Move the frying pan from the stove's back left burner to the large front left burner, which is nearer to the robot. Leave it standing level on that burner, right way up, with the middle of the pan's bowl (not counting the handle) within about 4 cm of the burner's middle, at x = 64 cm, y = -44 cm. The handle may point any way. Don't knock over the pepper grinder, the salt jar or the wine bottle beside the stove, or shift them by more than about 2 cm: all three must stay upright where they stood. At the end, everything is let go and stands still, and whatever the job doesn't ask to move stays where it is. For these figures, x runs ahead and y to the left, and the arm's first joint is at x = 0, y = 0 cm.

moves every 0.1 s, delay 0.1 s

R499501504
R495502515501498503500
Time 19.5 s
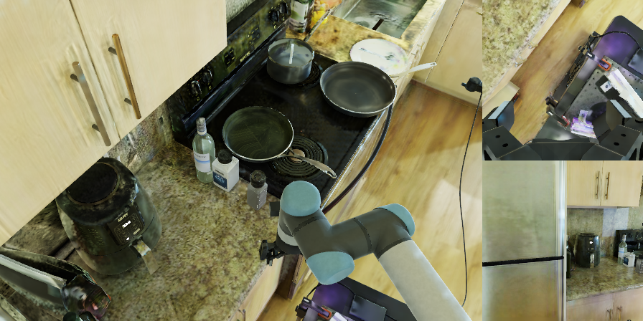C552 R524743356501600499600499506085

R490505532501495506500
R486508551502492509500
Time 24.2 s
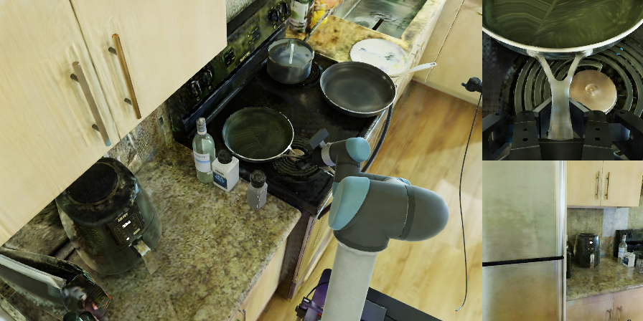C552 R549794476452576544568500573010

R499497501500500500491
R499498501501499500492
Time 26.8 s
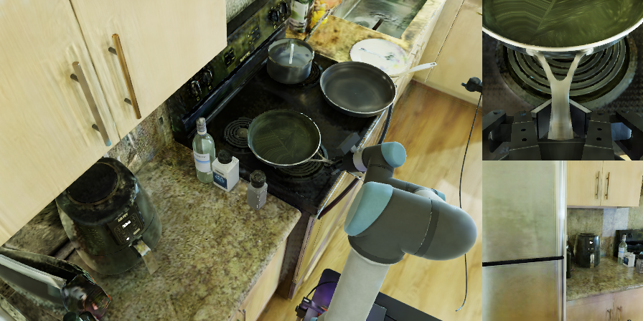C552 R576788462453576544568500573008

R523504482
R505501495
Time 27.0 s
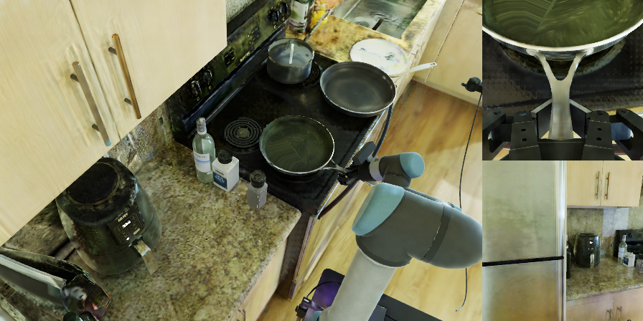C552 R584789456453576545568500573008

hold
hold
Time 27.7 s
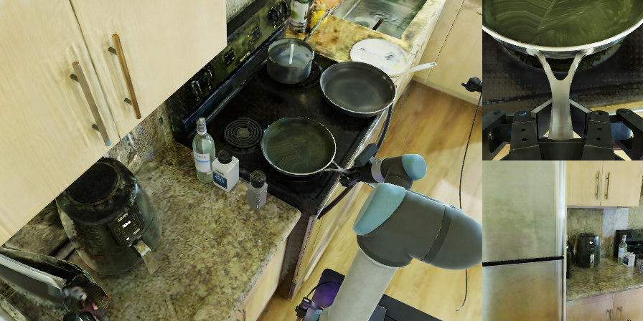C552 R585790455453576545568499573008

R500511499
R500511500
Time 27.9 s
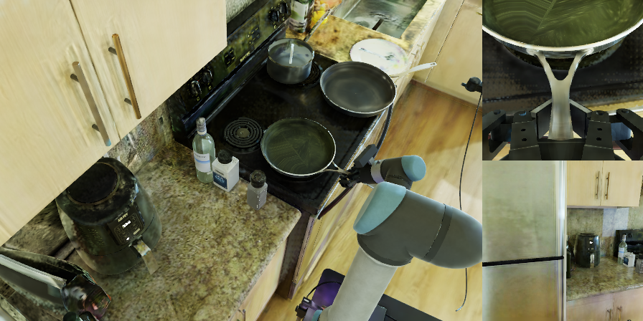C552 R585791455453576545568499573008

R500510500
R499510499
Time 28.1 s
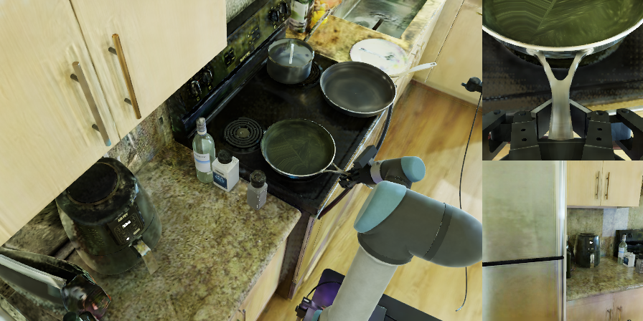C552 R585792456453576545568499573008

R499507499499500501540
R499506499499500501540
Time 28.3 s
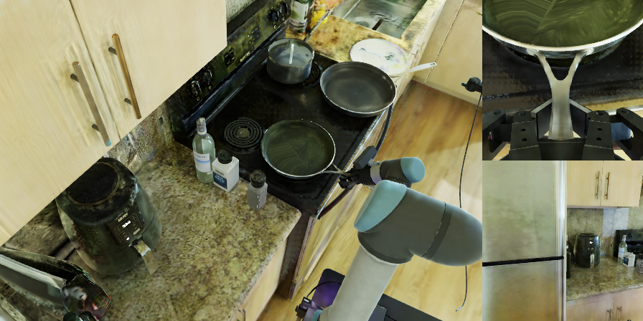C552 R585793456453576545568499573008

R500504499499500501540
R500504499499500500540
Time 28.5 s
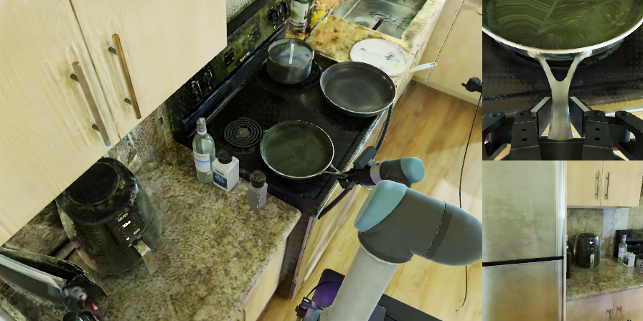C552 R585793456452575545568500573025

R502499497499500500540
R503493496499500500540
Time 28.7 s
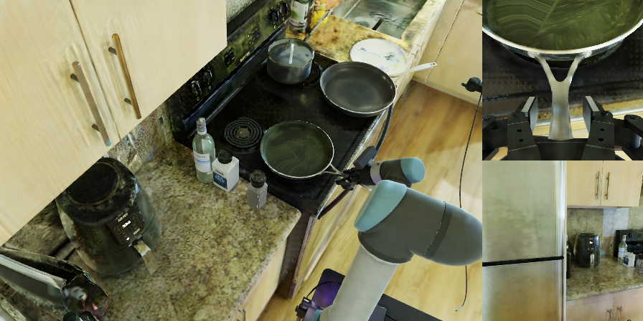C552 R585793456452575545568500573049

R503492497500500500530
R504491497500500500519
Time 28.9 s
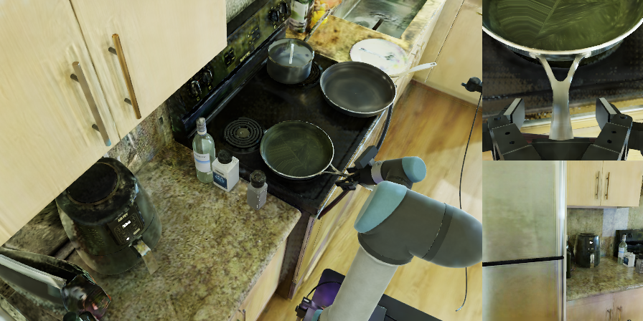C552 R585791455452575545568500573072

R505490496500500500507
R504492496
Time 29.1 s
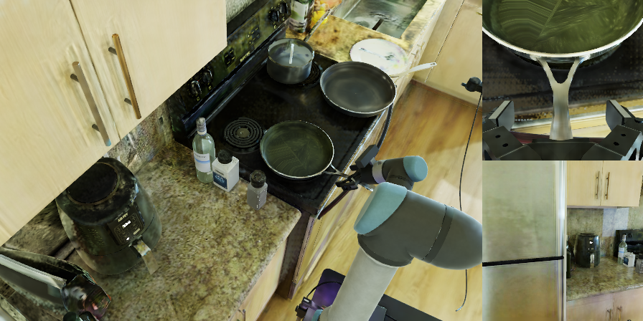C552 R586789455452575545568500573084

R504492496
R505491495
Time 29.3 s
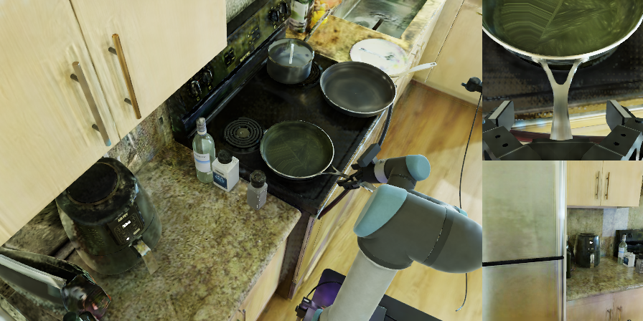C552 R586788454452575545568500573085

R505492496
R505492496
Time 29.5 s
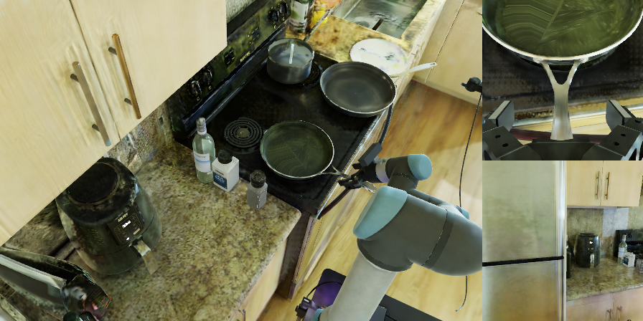C552 R587786453452575545568500573085

R506490495
R505491496
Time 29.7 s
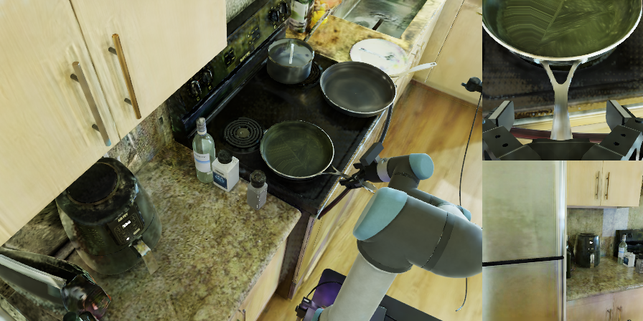C552 R587784453452575545568500573085

R506491496
R506491495
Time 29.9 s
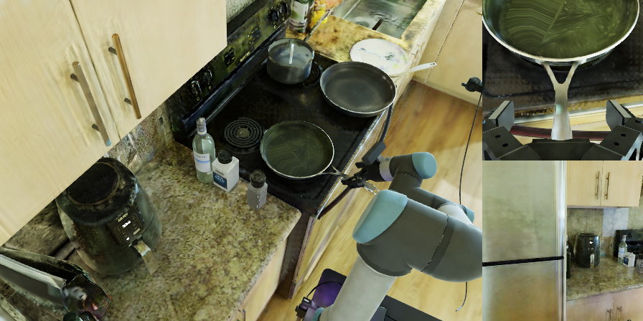C552 R588782452452575545568500573085

R505492496
R505492496
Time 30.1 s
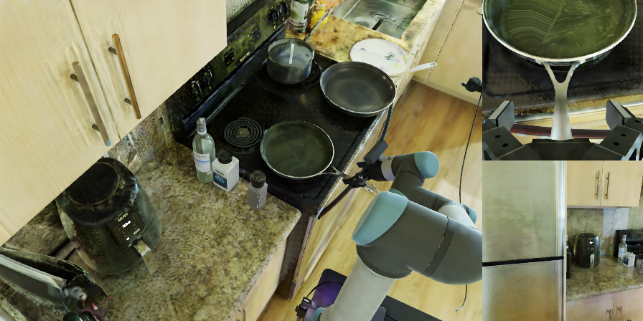C552 R589780451452575545568500573085

R506491495
R506492495
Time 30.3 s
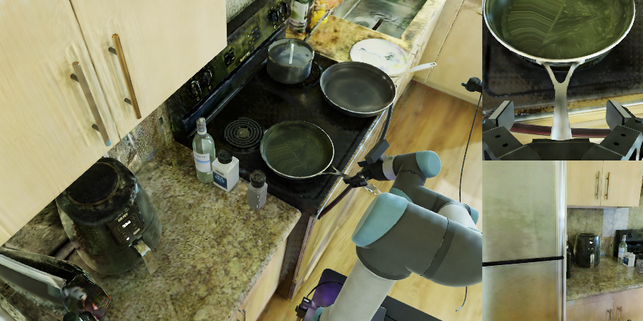C552 R590778450452575545568500573085

R506492496
R507491495
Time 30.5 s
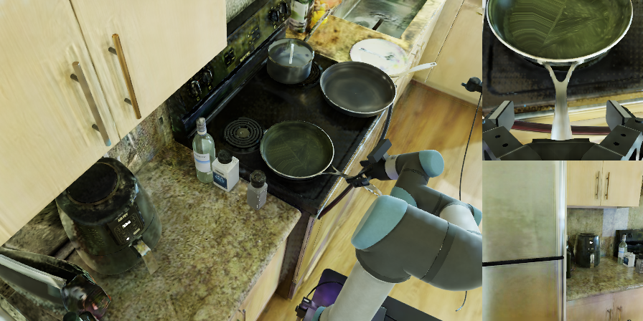C552 R591777450452575545568500573085

R506492496
R503497497
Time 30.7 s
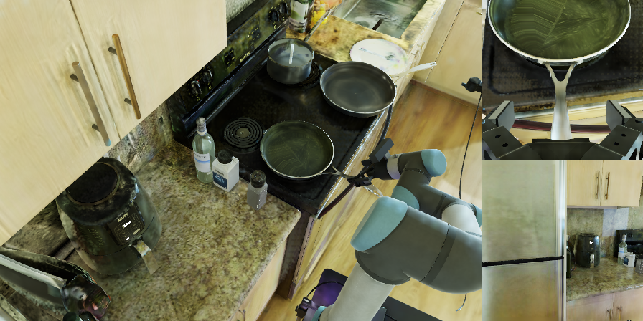C552 R592775449452575545568500573085

hold
hold
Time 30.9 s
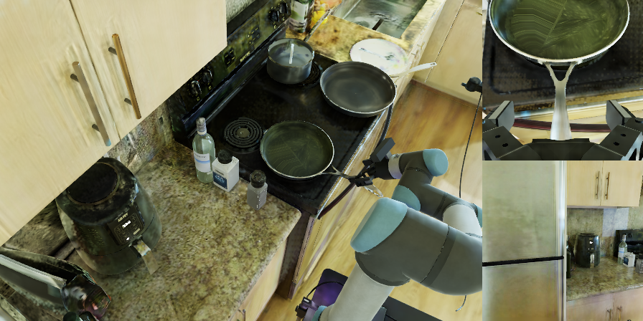C552 R592775449452575545568500573085

hold
hold
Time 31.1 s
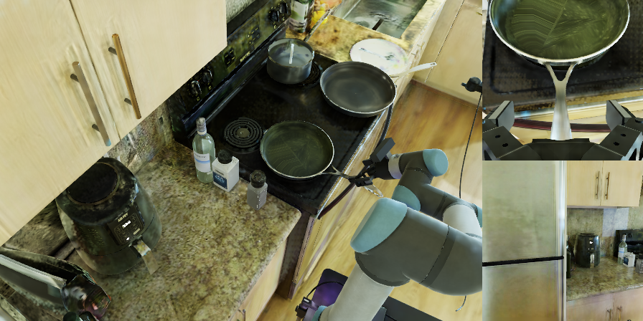C552 R592775449452575545568500573085

hold
hold
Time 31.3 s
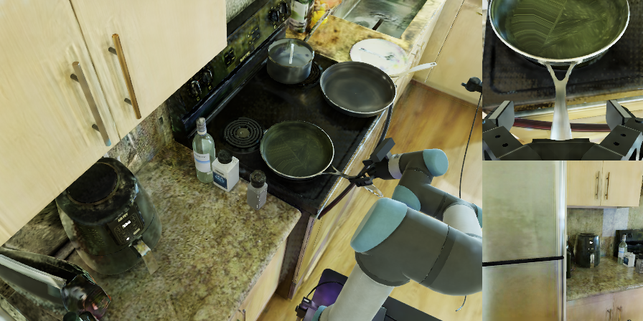C552 R592775449452575545568500573085

hold
hold
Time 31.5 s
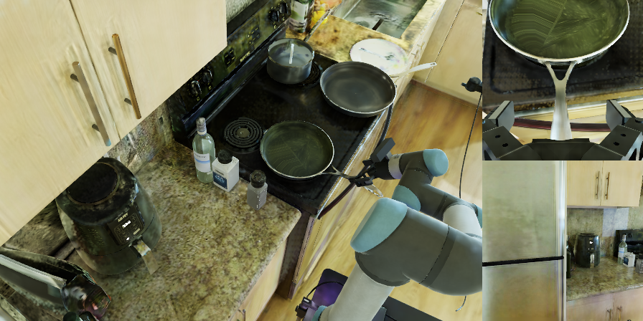C552 R592775449452575545568500573085

hold
hold
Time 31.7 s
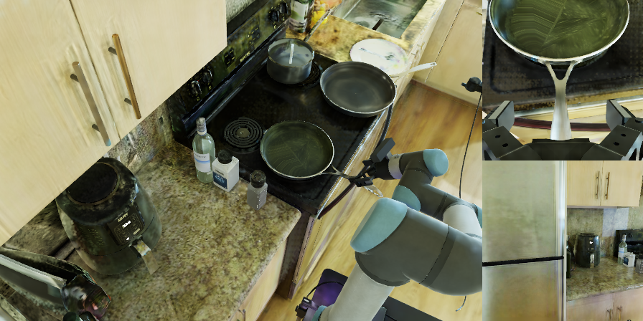C552 R592775449452575545568500573085

hold
hold
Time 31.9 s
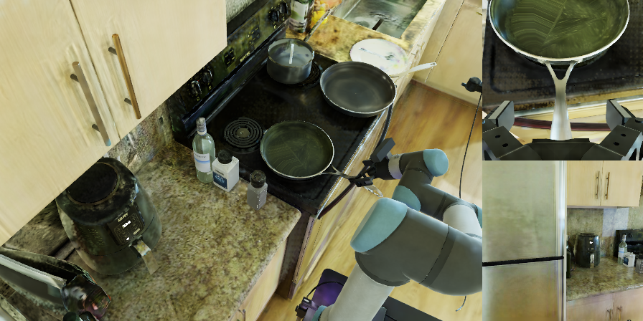C552 R592775448452575545568500573085

done
